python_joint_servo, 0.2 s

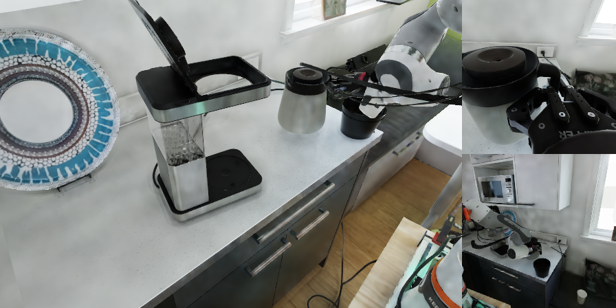R joints -11 6 -31 -134 130 139 31, 532 -375 361, 93 -19 -33, -19 -98 5, 18. Camera 127 490 810, 54 -54 -64, -71 -70 0
arm.servo_j([-0.190, 0.099, -0.547, -2.345, 2.272, 2.430, 0.540])
arm.gripper.move(0.018)

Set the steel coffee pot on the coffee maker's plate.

arm.servo_j([-0.190, 0.083, -0.545, -2.350, 2.271, 2.432, 0.540])
arm.gripper.move(0.000)
